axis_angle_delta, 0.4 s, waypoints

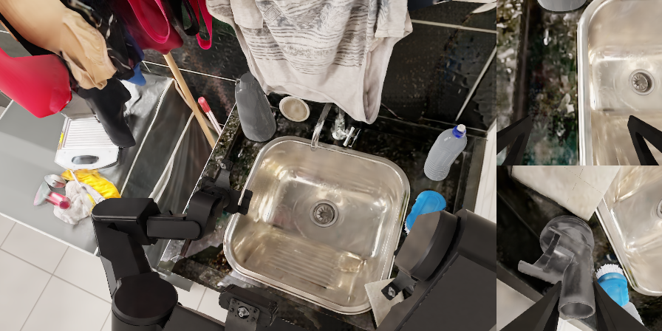R 325 -277 117, 15 -10 -98, 50 86 -1, 32. L 375 228 66, 59 -1 -80, -2 -100 0, 99. Camera 90 -139 1029, 34 33 -88, 37 -91 -19

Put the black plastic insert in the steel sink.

right position: 0.8 0.2 0.9; rotation: 0.52 -0.84 -0.12 0.7; gripper: 0.0
